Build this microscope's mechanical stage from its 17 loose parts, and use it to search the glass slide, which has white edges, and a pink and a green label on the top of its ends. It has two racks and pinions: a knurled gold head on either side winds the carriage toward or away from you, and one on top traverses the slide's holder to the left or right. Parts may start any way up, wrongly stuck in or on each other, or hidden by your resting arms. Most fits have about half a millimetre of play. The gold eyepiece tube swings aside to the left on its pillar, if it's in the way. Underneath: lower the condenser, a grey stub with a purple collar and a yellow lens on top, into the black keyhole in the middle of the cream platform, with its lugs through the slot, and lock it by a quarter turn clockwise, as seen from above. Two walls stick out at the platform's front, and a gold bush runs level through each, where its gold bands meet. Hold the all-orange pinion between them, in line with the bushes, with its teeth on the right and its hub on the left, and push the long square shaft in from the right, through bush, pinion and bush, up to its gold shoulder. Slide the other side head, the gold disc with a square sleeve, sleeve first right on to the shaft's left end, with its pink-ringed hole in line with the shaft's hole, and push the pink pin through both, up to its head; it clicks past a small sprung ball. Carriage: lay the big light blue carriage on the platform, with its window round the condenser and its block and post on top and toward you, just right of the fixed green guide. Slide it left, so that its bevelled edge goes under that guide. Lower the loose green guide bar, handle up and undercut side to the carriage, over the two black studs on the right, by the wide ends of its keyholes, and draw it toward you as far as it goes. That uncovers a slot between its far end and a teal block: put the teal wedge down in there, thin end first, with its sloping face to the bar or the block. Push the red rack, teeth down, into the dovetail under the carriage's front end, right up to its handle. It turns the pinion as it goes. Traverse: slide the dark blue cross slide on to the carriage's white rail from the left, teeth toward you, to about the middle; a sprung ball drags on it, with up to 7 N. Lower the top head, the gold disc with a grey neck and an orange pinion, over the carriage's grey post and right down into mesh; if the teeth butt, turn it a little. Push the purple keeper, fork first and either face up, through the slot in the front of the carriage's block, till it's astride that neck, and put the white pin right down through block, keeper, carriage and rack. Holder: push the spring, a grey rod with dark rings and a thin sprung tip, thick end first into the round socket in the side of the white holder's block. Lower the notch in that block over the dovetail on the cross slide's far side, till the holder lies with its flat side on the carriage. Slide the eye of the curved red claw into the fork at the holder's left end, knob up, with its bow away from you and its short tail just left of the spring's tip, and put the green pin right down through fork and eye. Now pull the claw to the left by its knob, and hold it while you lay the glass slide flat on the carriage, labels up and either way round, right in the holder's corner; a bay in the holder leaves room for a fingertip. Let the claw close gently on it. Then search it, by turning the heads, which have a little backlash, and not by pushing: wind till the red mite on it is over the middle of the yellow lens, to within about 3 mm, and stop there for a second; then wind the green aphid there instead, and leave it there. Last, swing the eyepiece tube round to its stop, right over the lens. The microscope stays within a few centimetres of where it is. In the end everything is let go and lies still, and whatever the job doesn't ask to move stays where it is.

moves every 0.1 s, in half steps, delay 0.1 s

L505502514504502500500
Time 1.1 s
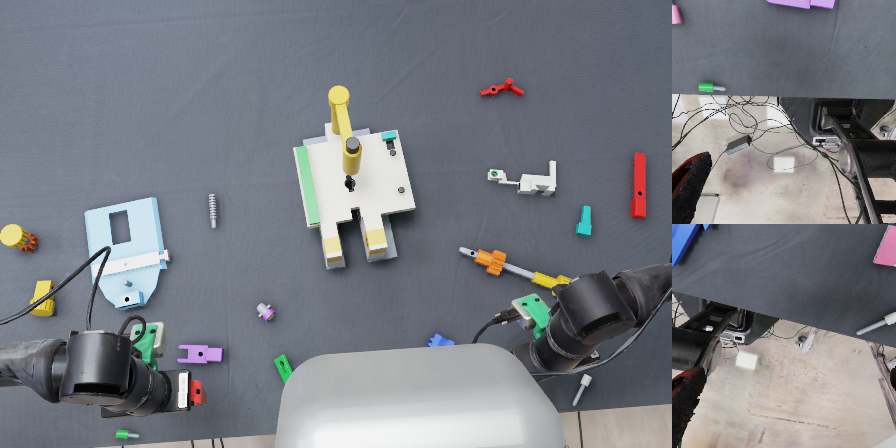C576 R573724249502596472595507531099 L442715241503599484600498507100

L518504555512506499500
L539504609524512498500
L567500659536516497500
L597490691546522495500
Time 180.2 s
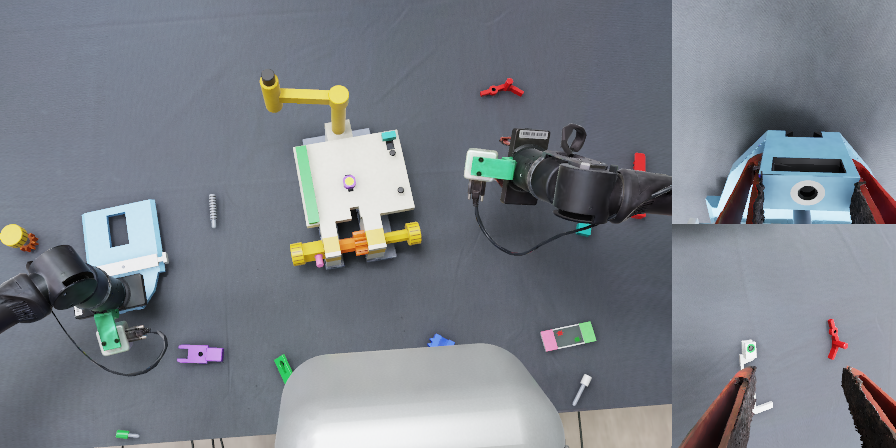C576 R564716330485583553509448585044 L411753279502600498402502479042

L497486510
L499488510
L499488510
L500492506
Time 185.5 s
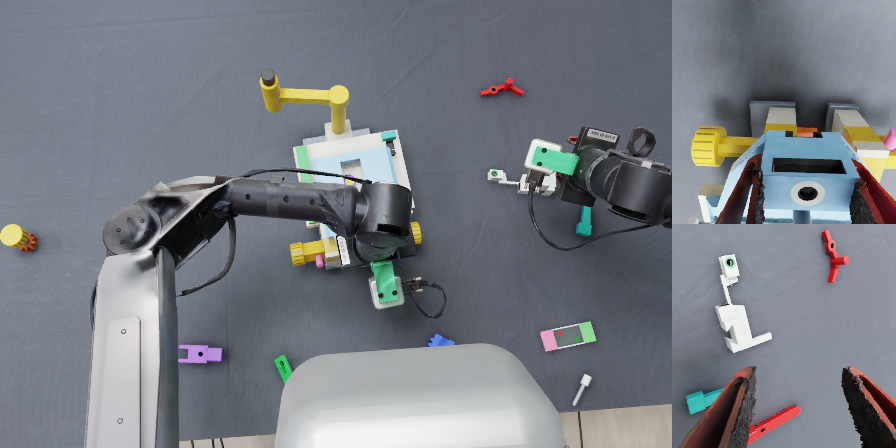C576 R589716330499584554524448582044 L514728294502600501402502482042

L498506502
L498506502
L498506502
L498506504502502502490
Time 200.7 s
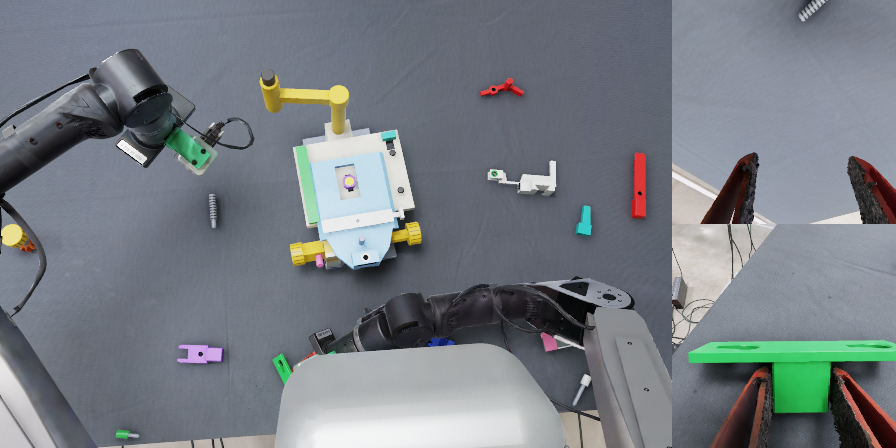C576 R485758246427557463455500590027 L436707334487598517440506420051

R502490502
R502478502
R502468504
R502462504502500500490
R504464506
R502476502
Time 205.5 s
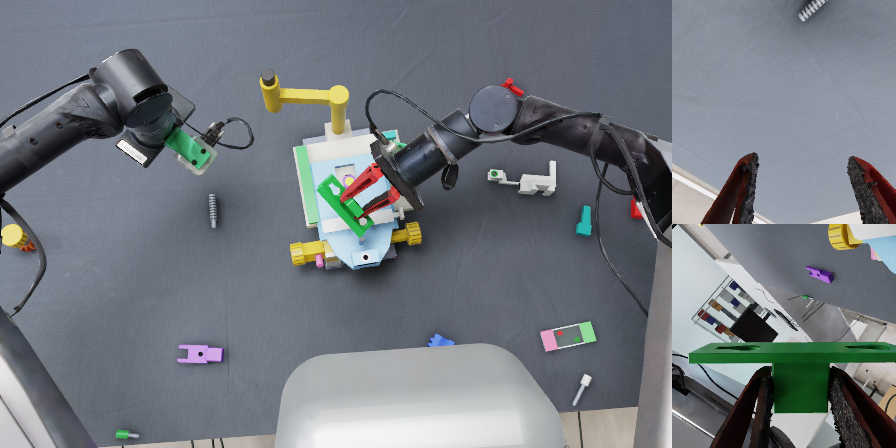C576 R507708314417538458556550434027 L436707334487598517440506420051

R571578603427558489490
R572572587436552492490
R565562571448544494490
R553548550462532497490
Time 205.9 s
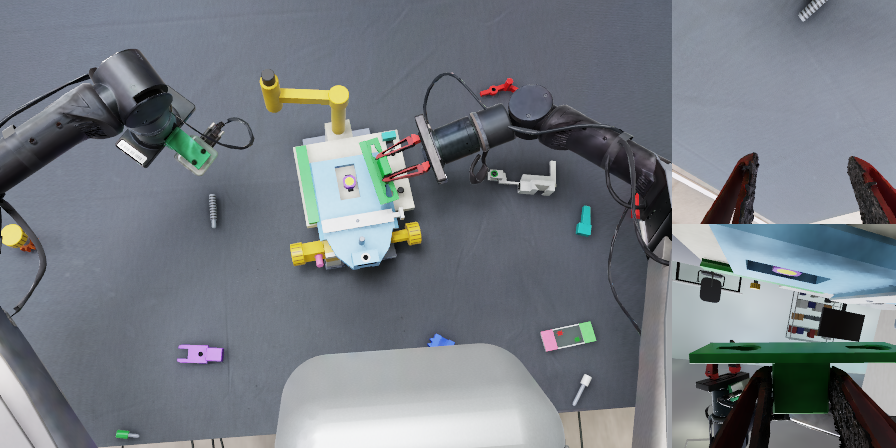C576 R520721332407527476527508404027 L436707334487598517440506420051

R534532528478518498490
R515516511490508499490
R506506504
hold
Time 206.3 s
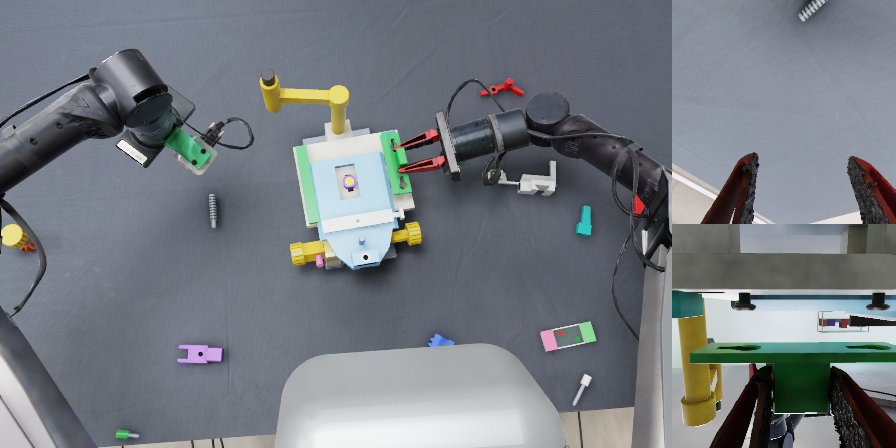C576 R524725335405526481520498402027 L436707334487598517440506420051

hold
hold
hold
hold
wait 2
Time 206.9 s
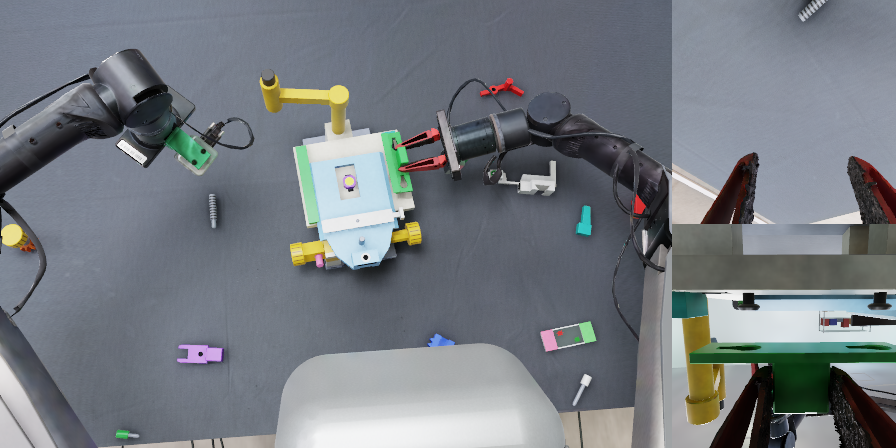C576 R525725336405526481519498402027 L436707334487598517440506420051

hold
R498508498
R494520498502500500490
R490524495
R490514493
R494504496
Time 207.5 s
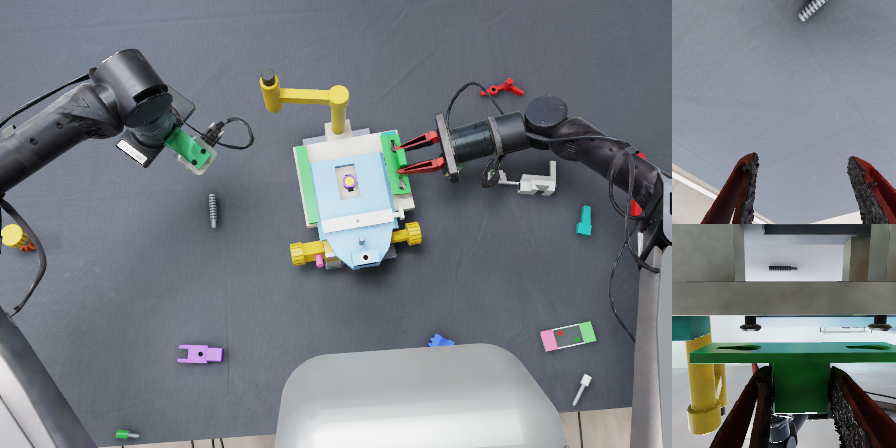C576 R524728335405526482518498402027 L436707334487598517440506420051

hold
hold
hold
R498504500
R500506500
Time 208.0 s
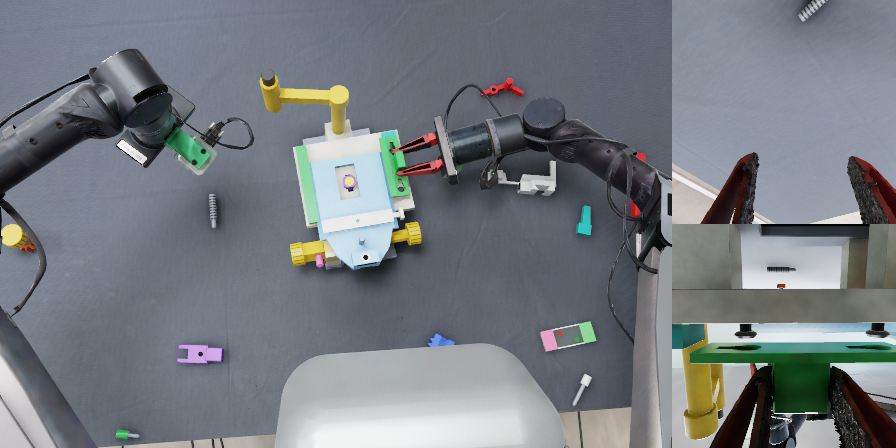C576 R524729335405526481519498402027 L436707334487598517440506420051

R500506500
R500506500
R500508500
R500508500
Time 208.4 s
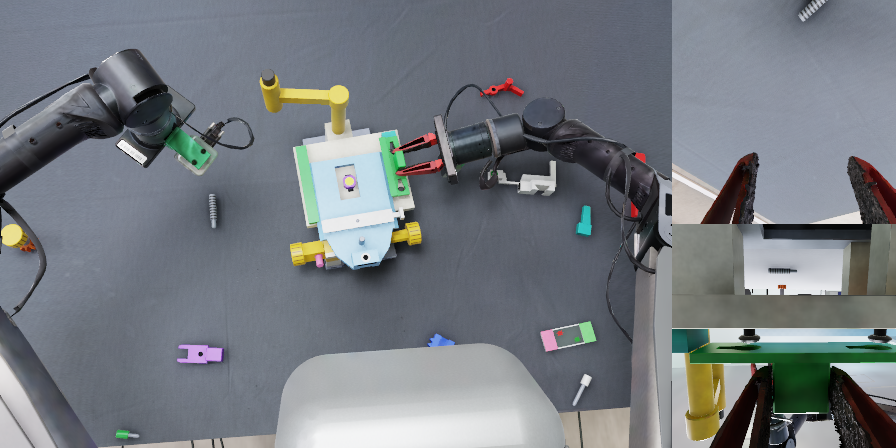C576 R524730335405526482519499402027 L436707334487598517440506420051

R498506498
R498504498
R498506500
R500508500
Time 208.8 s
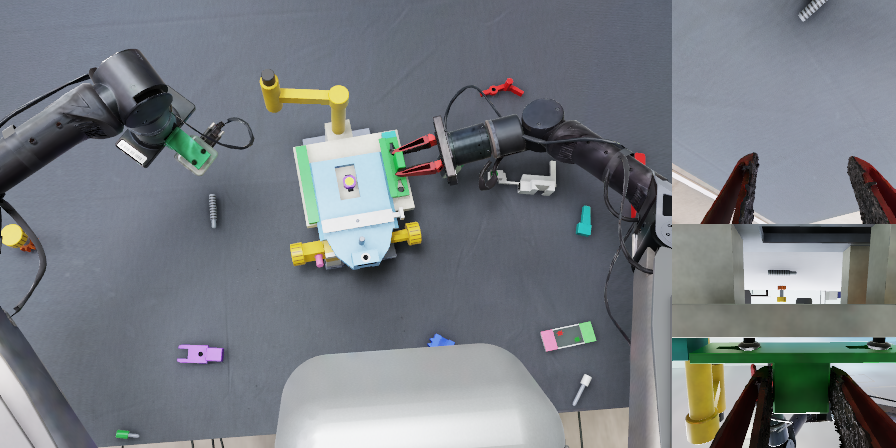C576 R524730335405526482519499402027 L436707334487598517440506420051

R500508498
R500508500
R500510500
R500508500
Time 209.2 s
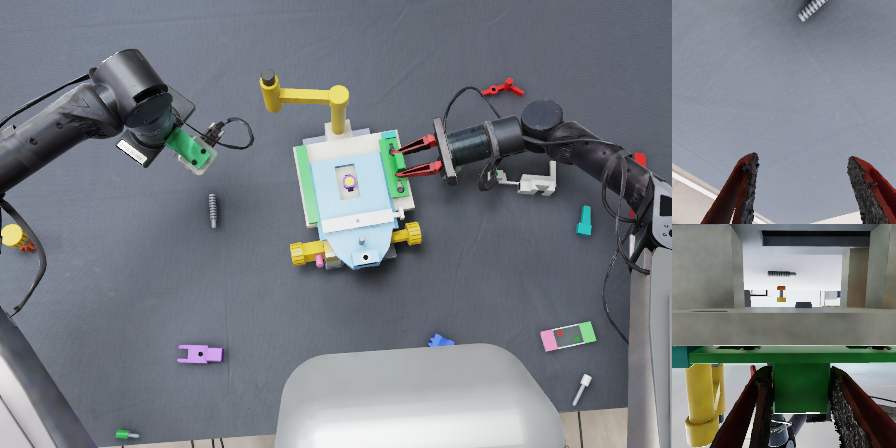C576 R524731335405526481519499402027 L436707334487598517440506420051

R500504500
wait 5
R500504498
R500506498
R500508498
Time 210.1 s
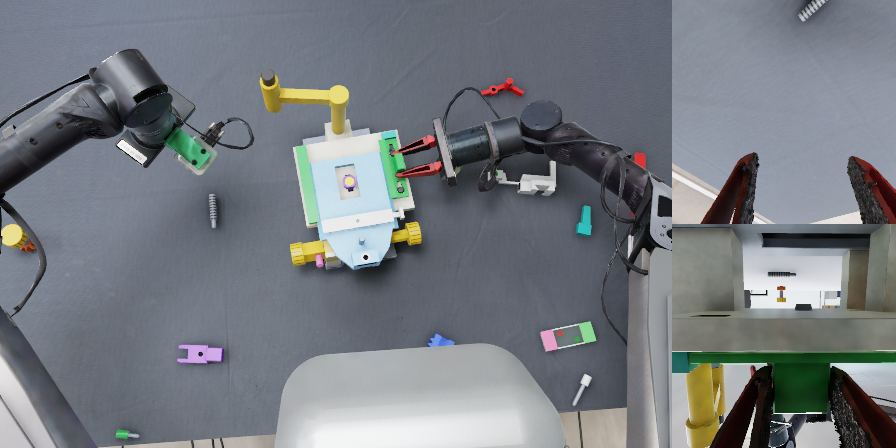C576 R524732335405526481519499402027 L436707334487598517440506420051

R500508498
R498506498
hold
R498504498
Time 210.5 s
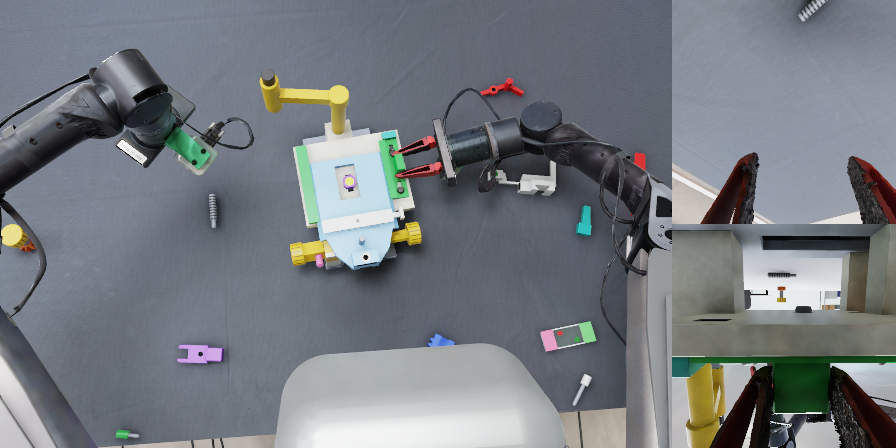C576 R524732335405525481519499402027 L436707334487598517440506420051

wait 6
R500502496
R502502494
R505502492
R505502492
R505502490
R507502490
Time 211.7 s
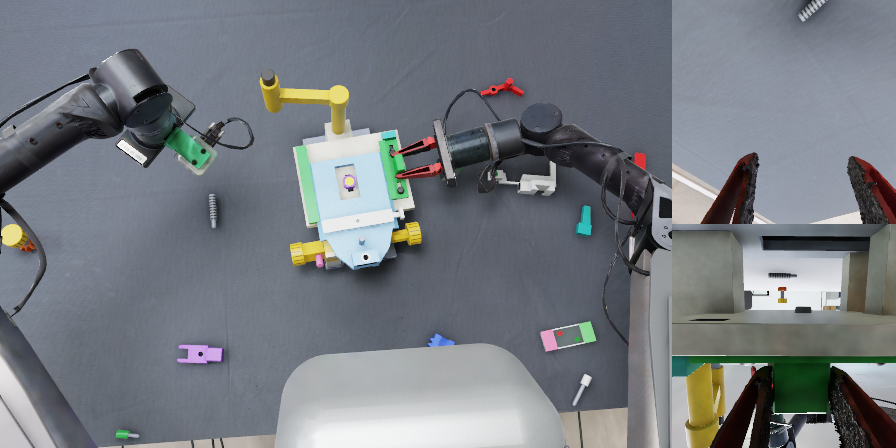C576 R524732335405526482518499402027 L436707334487598517440506420051

R507502488
R507502488
R507502488
R507502490
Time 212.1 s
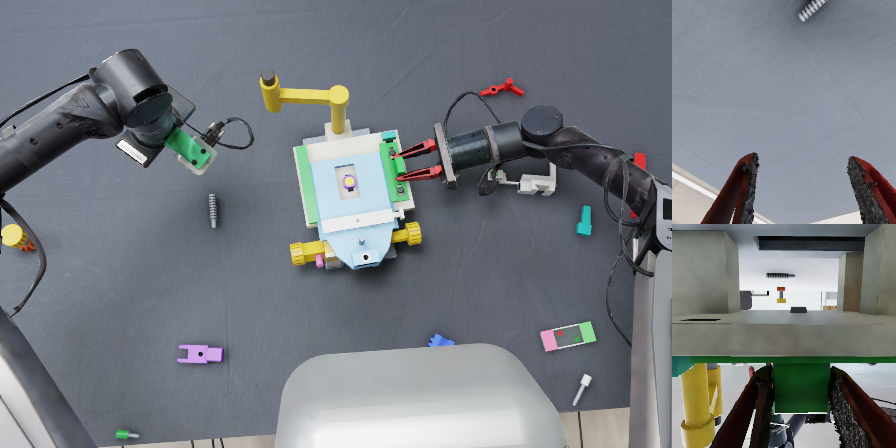C576 R525732334405526482518499402027 L436707334487598517440506420051

R507502490
R507502490
R507502490
R507502492
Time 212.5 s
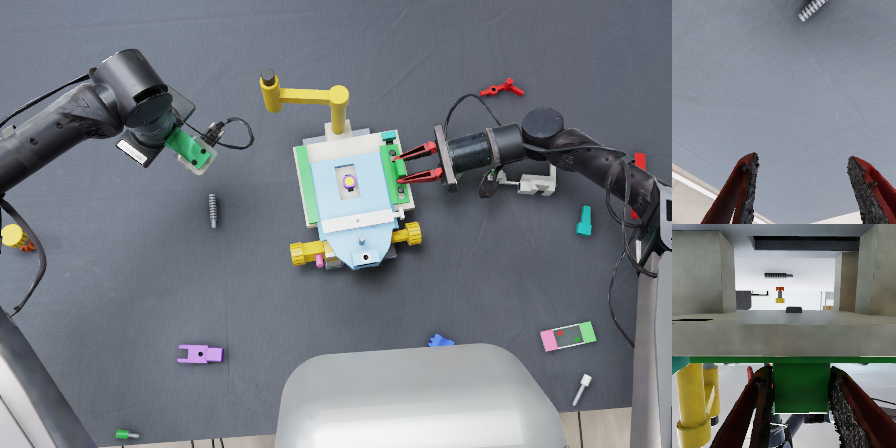C576 R525732333405526482518499402027 L436707334487598517440506420051

R504502494
R504502494
R504502494
R504502494
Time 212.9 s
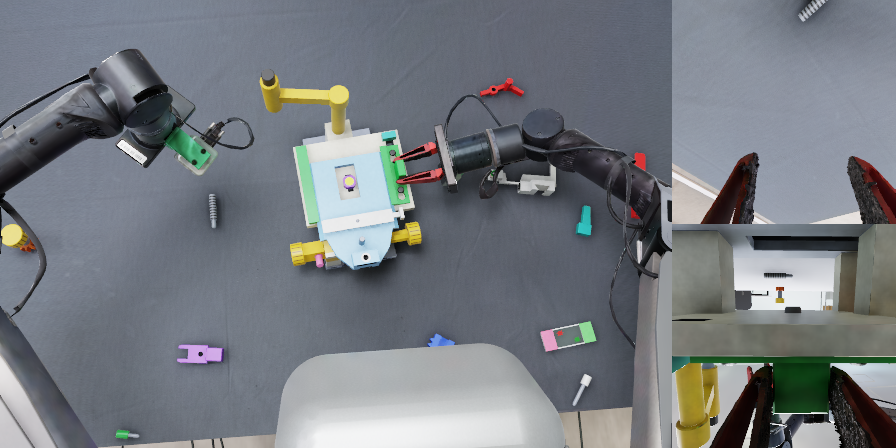C576 R525732333405526482518499402027 L436707334487598517440506420051

R504502496
R504502496
hold
R502502498500500500529
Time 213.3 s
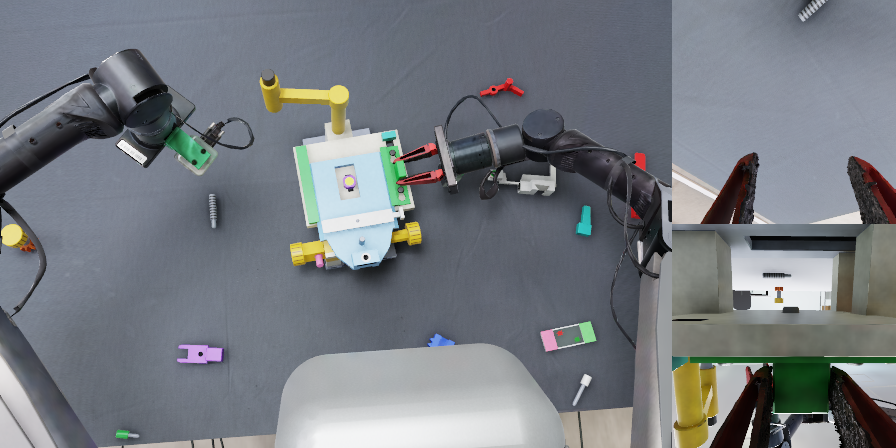C576 R525732332405526482519499402027 L436707334487598517440506420051

R500502500500500500529
R500498500500500500523
R499486510502500500505
R499486508
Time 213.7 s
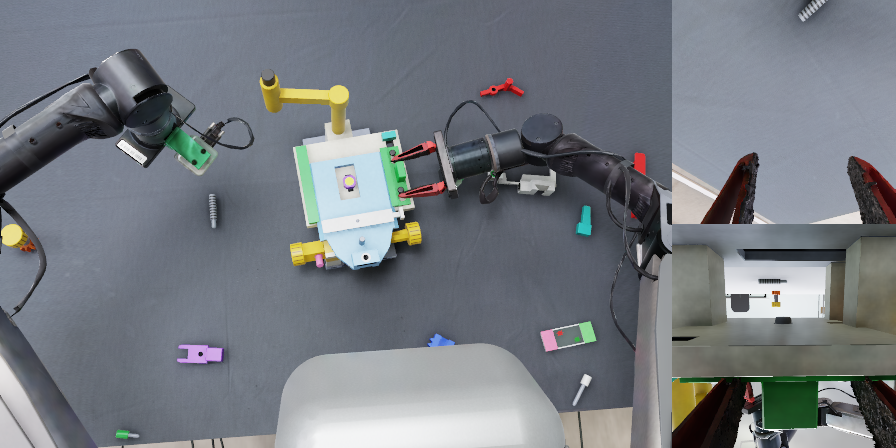C576 R525735331406527481519498402055 L436707334487598517440506420051

R499488508
R500492506
R510492505
R522490508
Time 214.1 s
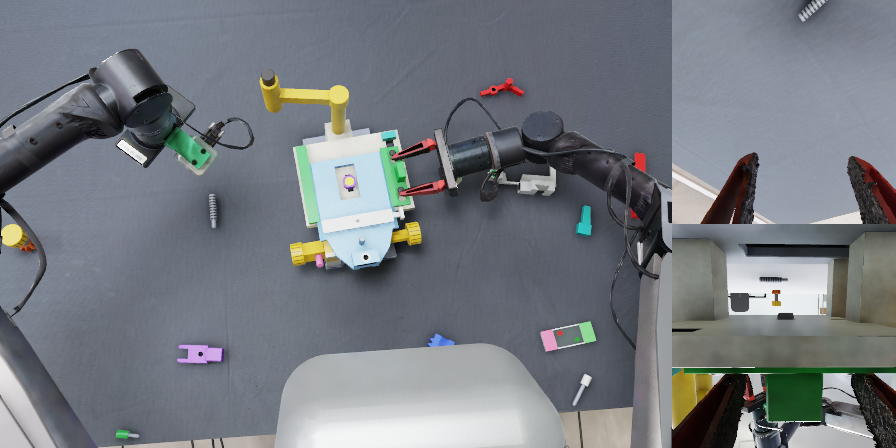C576 R525733331406527481520499402055 L436707334487598517440506420051

R529490512
R531490514
R527490510500504500500
R523492510
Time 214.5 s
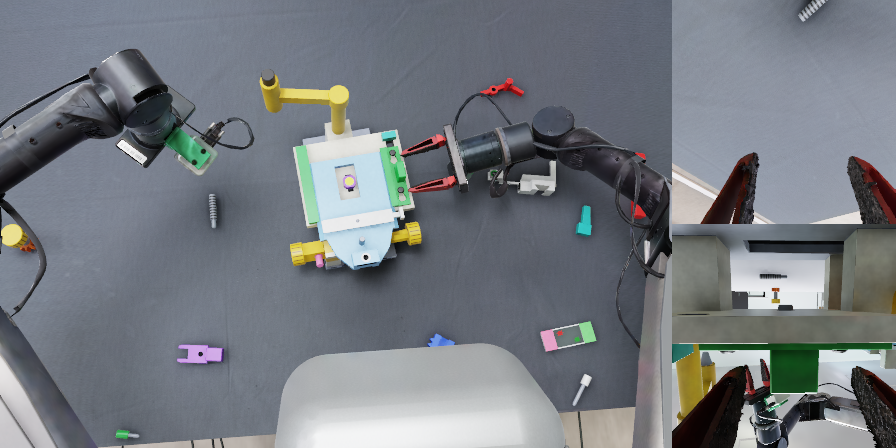C576 R529732332405526481520499402055 L436707334487598517440506420051

R524486508
R518478505
R518474505
R512470501
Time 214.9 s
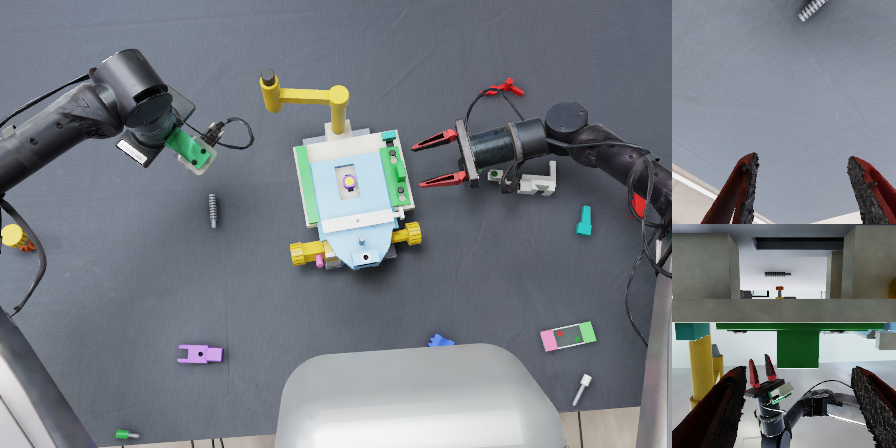C576 R534728334405527482518499402055 L436707334487598517440506420051

R506468500
R502468500
R502476502
R502488502
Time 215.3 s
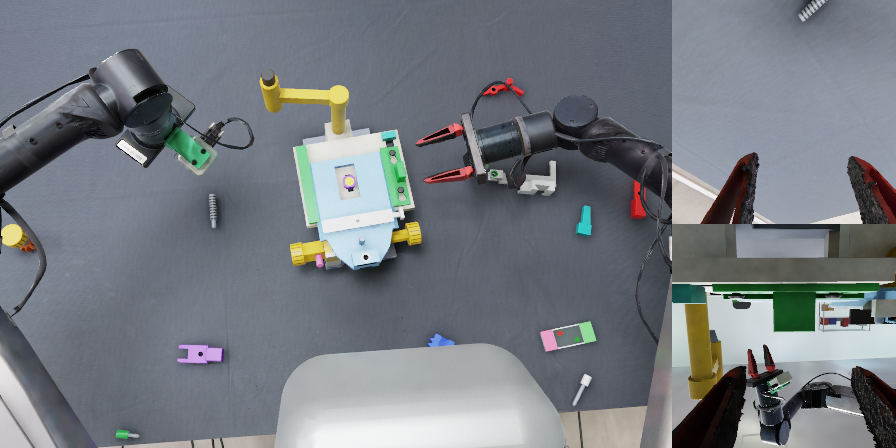C576 R534722333405526481519498402055 L436707334487598517440506420051

hold
hold
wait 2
R500500506500504500500
R499498512500508502500
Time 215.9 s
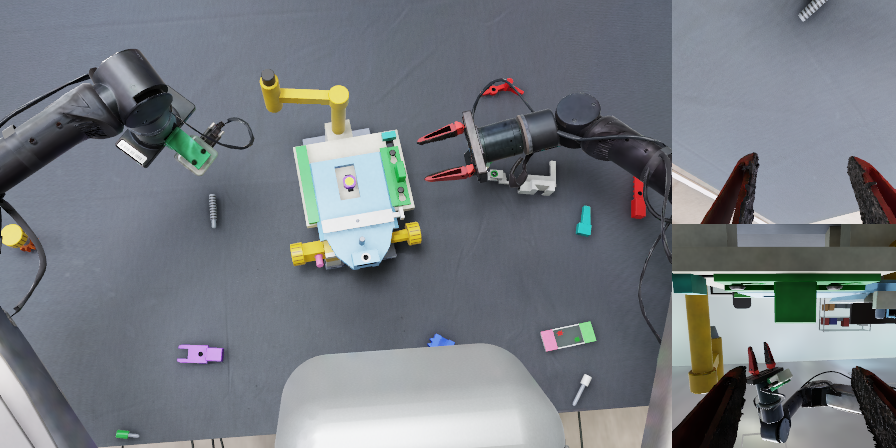C576 R534722334405526482518498402055 L436707334487598517440506420051

R499496516498514502500
R501496520496518502500
R502496522496522504500
R506498526494526504500
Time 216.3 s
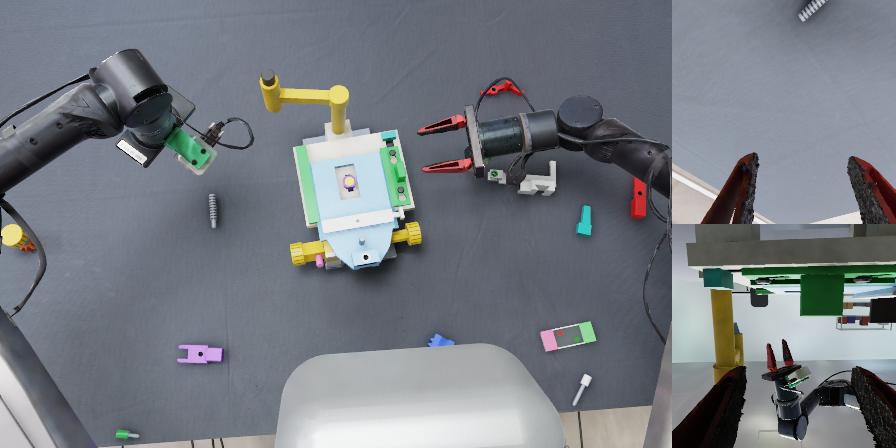C576 R534721338403525492508498400055 L436707334487598517440506420051

R510500527492528503500
R516502531490532501500
R522502534488534501500
R528504532488538501500
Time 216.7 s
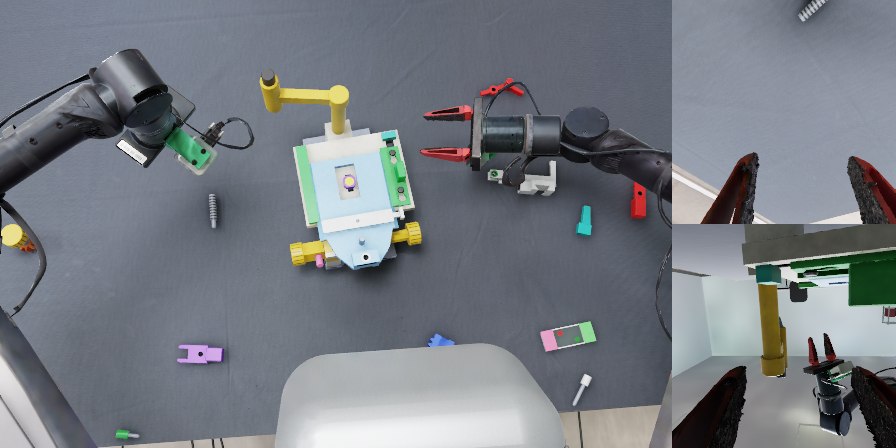C576 R536720346404523515483491402055 L436707334487598517440506420051

R534508532486540501500
R542512527482540501500
R548518525480542499500
R555522520480544497500
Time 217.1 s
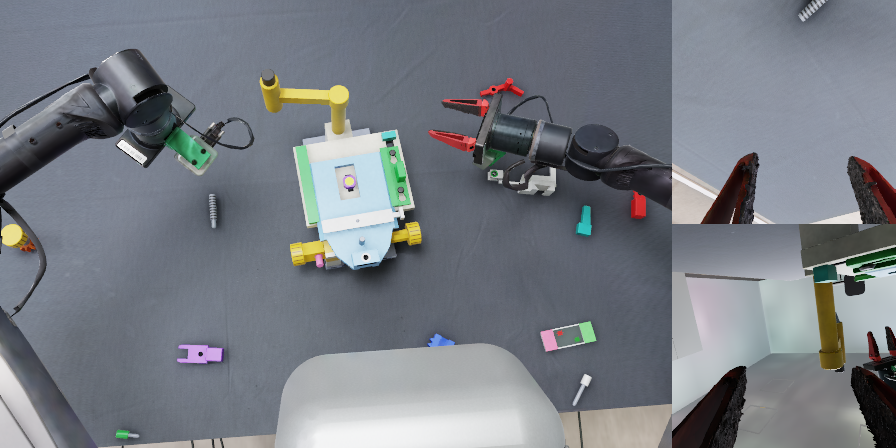C576 R542721353410525537458482411055 L436707334487598517440506420051

R561526512478544496500
R568532505476544494500
R574536497474544492500
R577540485474542492500
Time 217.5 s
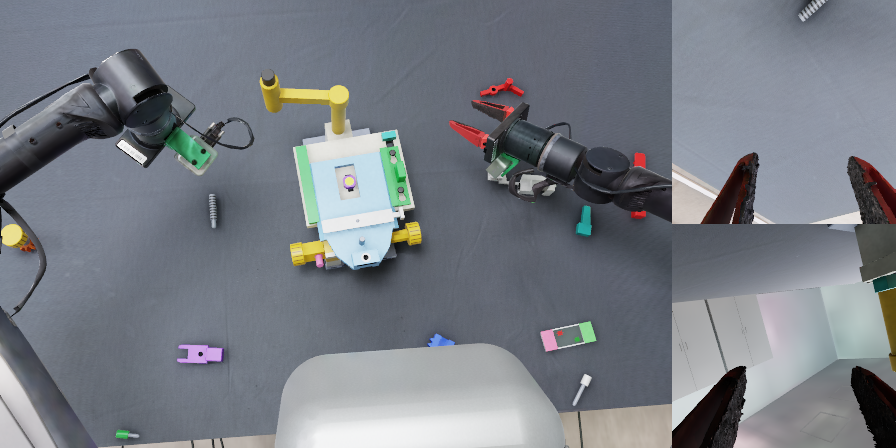C576 R555726356427535559432472433055 L436707334487598517440506420051

R580542475473542490500
R585544466471540488500
R583544454471538486500
R584544446473538484500
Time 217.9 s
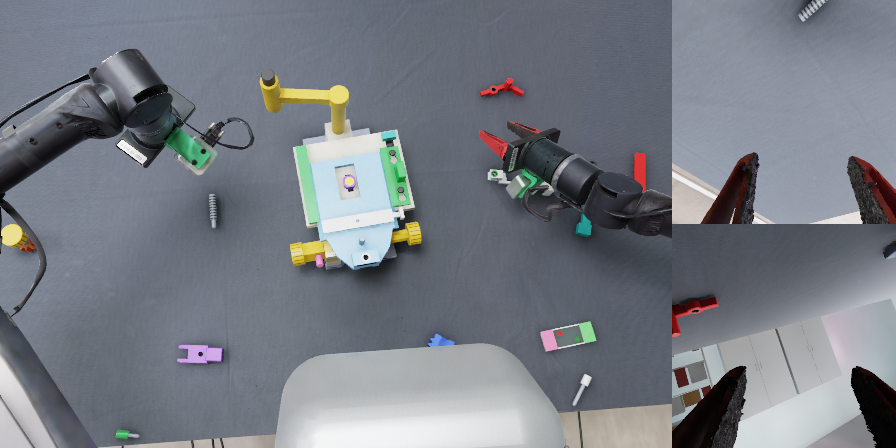C576 R571734351450552569413467462055 L436707334487598517440506420051

R583542438473536484500
R579538429473532482500
R577532425473530482500
R572528421473528482500
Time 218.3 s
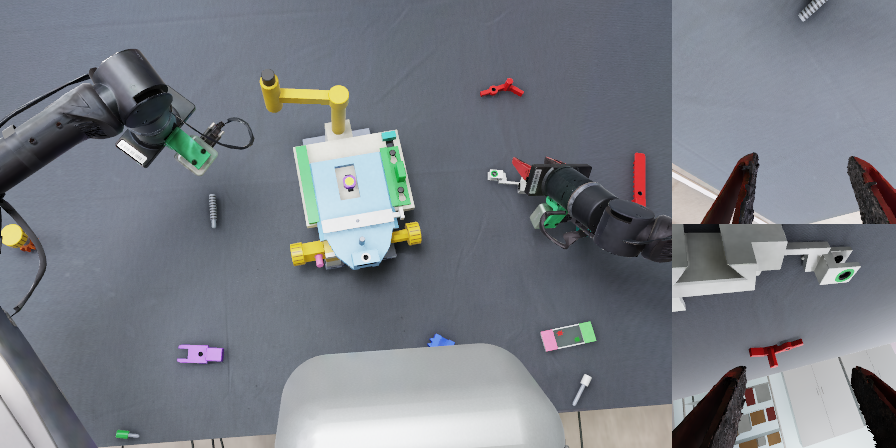C576 R587741339475570567404474491055 L436707334487598517440506420051

R570524421475526482500
R562518422477522484500
R557514424479520485500
R551510429481518485500
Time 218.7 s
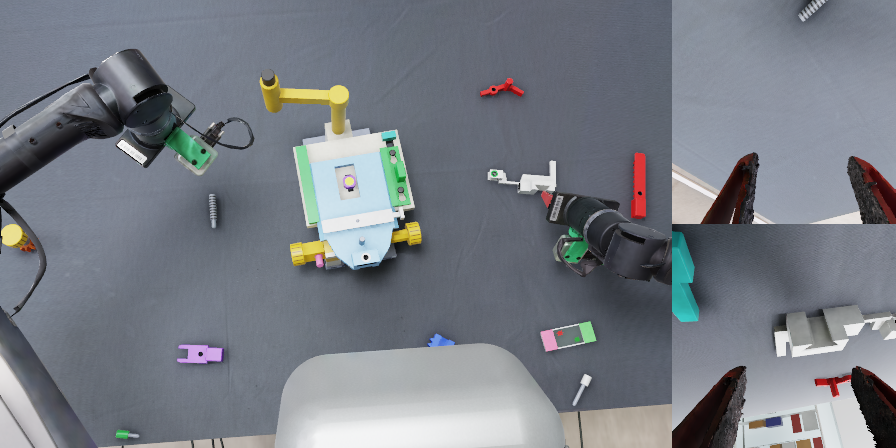C576 R602746322498583556402488514055 L436707334487598517440506420051

R544508437483514487500
R536504446485512489500
R529502454489510489500
R518502465492506493500
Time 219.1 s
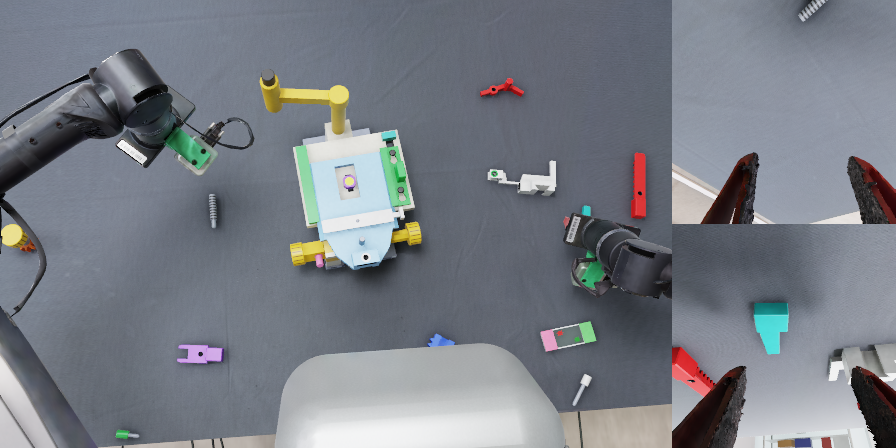C576 R609746313509587548403497524055 L436707334487598517440506420051

R510504477494502498500
R507504488
R502502494
R500502496
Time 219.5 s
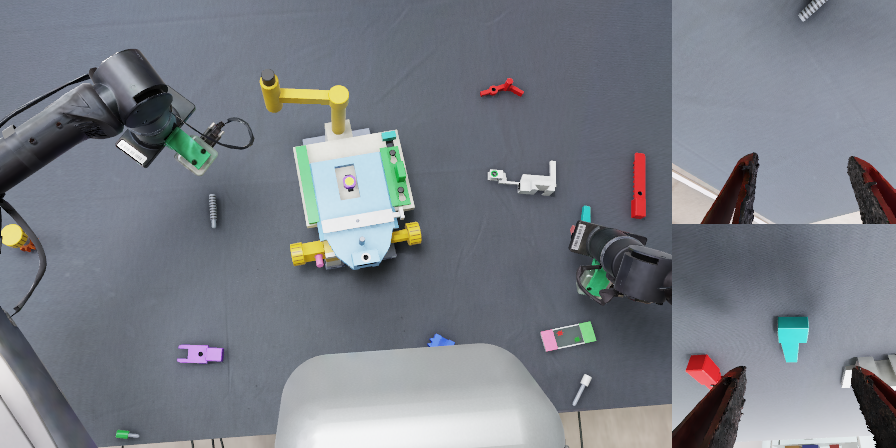C576 R611746310512588546403500526055 L436707334487598517440506420051

R500502496
R500502496
R498502496
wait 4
R500512504500500500478
R502520506502498500478
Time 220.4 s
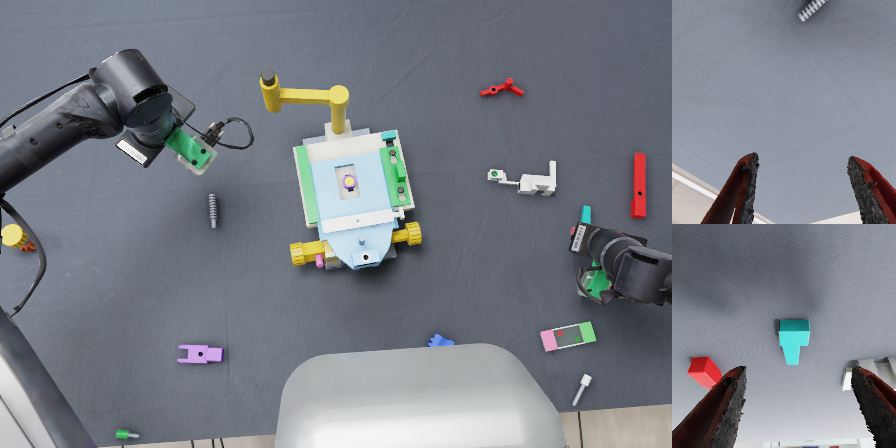C576 R611747309512589545403500526050 L436707334487598517440506420051

R503524510502498500488
R503522510
R501520512504498500500
R499518510
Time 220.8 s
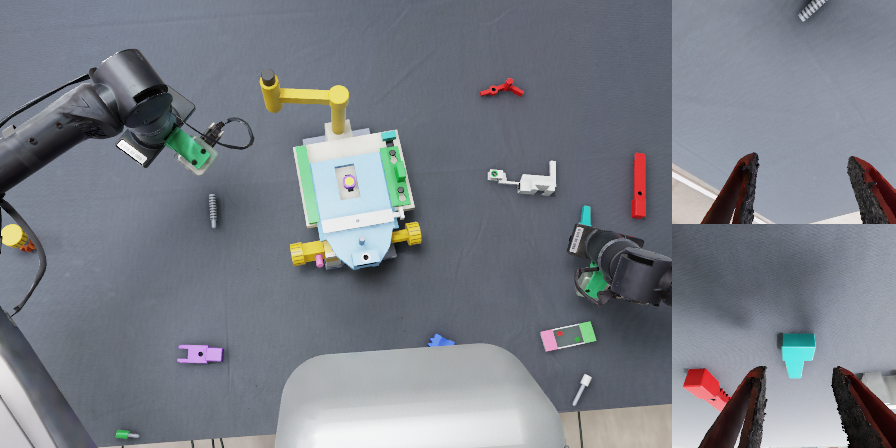C576 R611750310512588546403500524033 L436707334487598517440506420051

R501518508
R501516508
R501512510
R501510508
